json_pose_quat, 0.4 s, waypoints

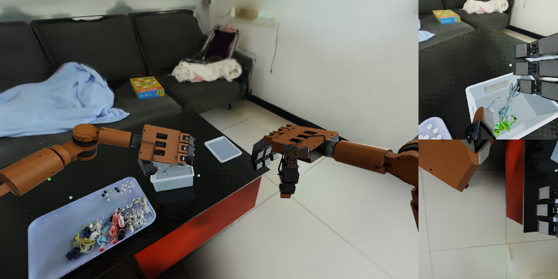R 482 -227 196, -44 -13 -89, -84 40 36, 114, tips -130 -32 146, -225 -161 110, -201 -193 108, -174 -219 95. L 666 180 106, 50 49 -72, 76 -64 9, 69, tips -131 53 134, -168 137 124, -137 160 125, -109 183 116. Base. Camera 86 0 668, 79 -1 -61, -1 -100 0
{"right": {"position": [0.482, -0.227, 0.196], "rotation": [0.225, 0.542, -0.807, -0.070], "gripper": 0.114, "thumb": [-0.130, -0.032, 0.146], "index": [-0.225, -0.161, 0.110], "middle": [-0.201, -0.193, 0.108], "ring": [-0.174, -0.219, 0.095]}, "left": {"position": [0.666, 0.180, 0.106], "rotation": [0.119, -0.834, -0.404, -0.357], "gripper": 0.069, "thumb": [-0.131, 0.053, 0.134], "index": [-0.168, 0.137, 0.124], "middle": [-0.137, 0.160, 0.125], "ring": [-0.109, 0.183, 0.116]}, "base": [0.000, 0.000, 0.000]}

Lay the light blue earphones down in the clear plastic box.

{"right": {"rotation": [0.225, 0.542, -0.806, -0.069], "index": [-0.226, -0.161, 0.109]}, "left": {"position": [0.666, 0.180, 0.099], "rotation": [0.115, -0.833, -0.407, -0.356], "gripper": 0.068, "thumb": [-0.131, 0.053, 0.135], "middle": [-0.137, 0.159, 0.124], "ring": [-0.110, 0.183, 0.116]}, "base": [0.000, 0.000, 0.001]}
